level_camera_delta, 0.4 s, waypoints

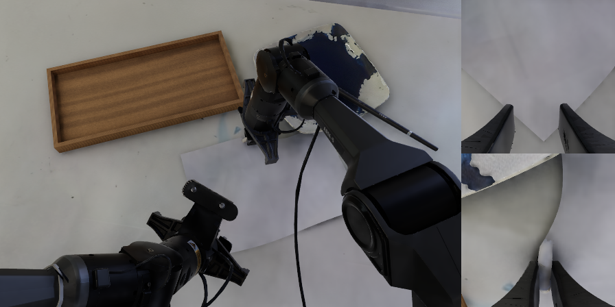R 43 631 311, -14 99 -1, 23 2 -97, 8. L -33 595 111, 22 91 35, 85 0 -53, 34. Camera 644, 0 92 40, 100 0 0

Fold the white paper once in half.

R505444486510500502492 L514521501500500501499
